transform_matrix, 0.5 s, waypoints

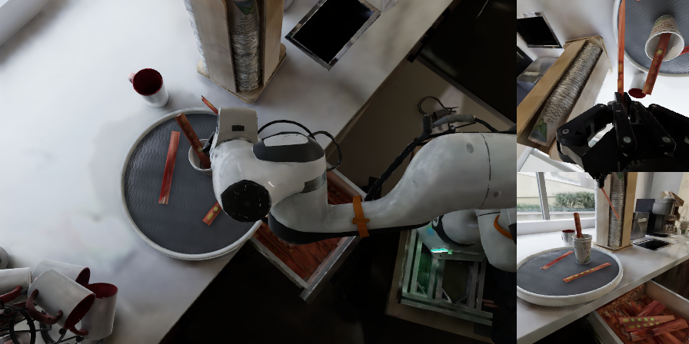R 668 -16 344, 31 -59 -75, 60 73 -33, 5. Camera 524 262 1131, 6 -23 -97, -97 -26 0
matrix: -0.739 0.597 0.312 0.668 0.343 0.733 -0.588 -0.016 -0.580 -0.327 -0.746 0.344; gripper: 0.005

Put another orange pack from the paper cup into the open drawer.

matrix: -0.952 0.049 0.302 0.539 -0.088 0.901 -0.425 0.039 -0.293 -0.431 -0.853 0.186; gripper: 0.000
